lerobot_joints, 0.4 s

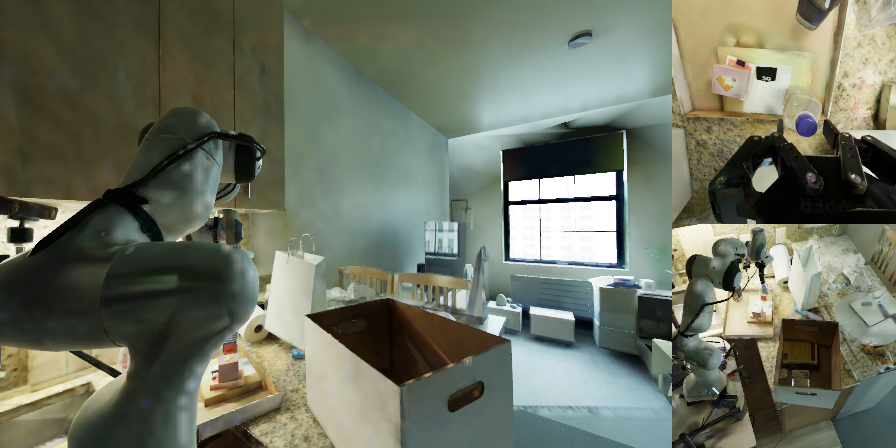R joints 43 33 9 -93 -7 125 73, 435 529 215, -1 -1 -100, 29 96 -2, 55. Camera -107 -349 498, 81 59 1, 59 -81 -1
{"j1.pos": 43.3, "j2.pos": 33.5, "j3.pos": 8.8, "j4.pos": -93.1, "j5.pos": -6.6, "j6.pos": 125.3, "j7.pos": 72.5, "grip.pos": 63}

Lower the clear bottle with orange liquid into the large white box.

{"j1.pos": 43.5, "j2.pos": 35.3, "j3.pos": 8.6, "j4.pos": -93.5, "j5.pos": -7.2, "j6.pos": 128.6, "j7.pos": 72.9, "grip.pos": 57}
